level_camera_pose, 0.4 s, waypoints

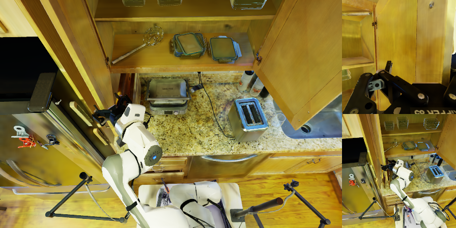R -262 686 465, -62 23 76, -78 -2 -63, 83. Camera 1414, 0 86 51, 100 0 0
R435671366438523576422498437083

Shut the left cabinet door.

R462674371441526577421499439083
